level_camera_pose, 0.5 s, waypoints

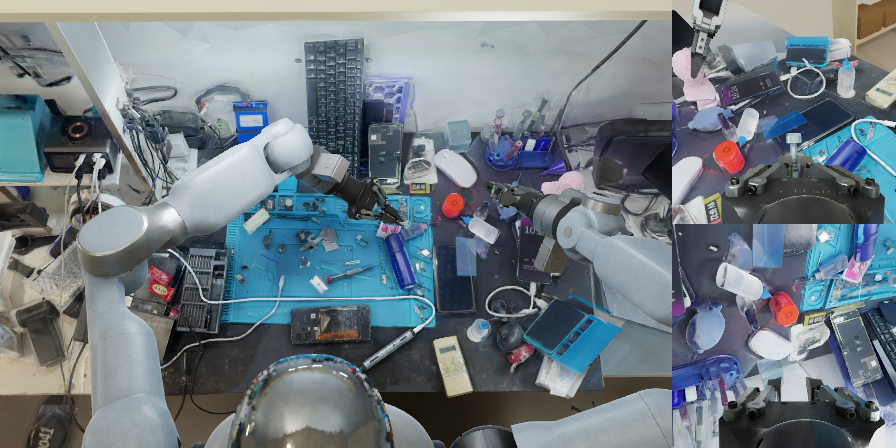R 319 1096 534, -31 70 64, -93 -36 -5, 26. L 140 1155 476, 75 61 -24, -44 20 -87, 7. Camera 1269, 1 93 38, 100 -1 0
R580774384469570564407464495026 L535789369575561476456520413007

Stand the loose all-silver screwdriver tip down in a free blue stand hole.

R564773376462562569411454493026 L537784374583551479472506404000
